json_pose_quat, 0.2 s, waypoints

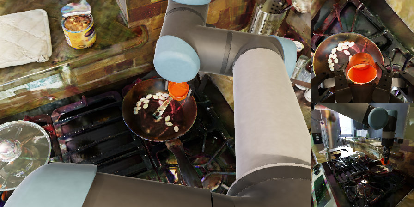R 576 -231 167, 0 1 -100, -73 -69 0, 49. Camera 156 8 810, 52 -21 -83, -38 -92 0
{"arm": {"position": [0.576, -0.231, 0.167], "rotation": [0.004, -0.919, 0.395, 0.004], "gripper": 0.049}}

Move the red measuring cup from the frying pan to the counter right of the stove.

{"arm": {"position": [0.577, -0.232, 0.172], "rotation": [0.002, -0.919, 0.394, -0.003], "gripper": 0.009}}
